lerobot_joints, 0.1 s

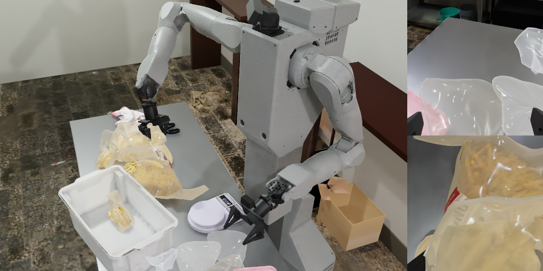R joints -22 -91 50 124 -20 -21 49, 366 -328 223, 5 36 -93, 100 -1 5, 70. L joints -30 3 4 -126 3 27 1, 448 252 183, 93 1 -37, 1 -100 -1, 89. Torso joints -135. Base. Head -42 63. Camera 1208 1013 1315, -52 -64 -56, -77 63 0
{"right_j1.pos": -21.7, "right_j2.pos": -91.0, "right_j3.pos": 49.9, "right_j4.pos": 123.9, "right_j5.pos": -19.9, "right_j6.pos": -21.2, "right_j7.pos": 49.5, "right_grip.pos": 78, "left_j1.pos": -30.5, "left_j2.pos": 2.7, "left_j3.pos": 3.6, "left_j4.pos": -125.8, "left_j5.pos": 3.1, "left_j6.pos": 27.0, "left_j7.pos": 1.0, "left_grip.pos": 99, "t1.pos": -135.0, "forward.pos": 0.0, "left.pos": 0.0, "turn_left.pos": 0.0, "pan.pos": -41.9, "tilt.pos": 63.1}

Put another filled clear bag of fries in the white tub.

{"right_j1.pos": -23.3, "right_j2.pos": -86.5, "right_j3.pos": 48.6, "right_j4.pos": 121.2, "right_j5.pos": -17.4, "right_j6.pos": -22.7, "right_j7.pos": 52.3, "right_grip.pos": 75, "left_j1.pos": -30.5, "left_j2.pos": 2.7, "left_j3.pos": 3.6, "left_j4.pos": -125.8, "left_j5.pos": 3.1, "left_j6.pos": 27.0, "left_j7.pos": 1.0, "left_grip.pos": 99, "t1.pos": -135.0, "forward.pos": -0.1, "left.pos": 0.0, "turn_left.pos": 0.0, "pan.pos": -41.8, "tilt.pos": 63.1}
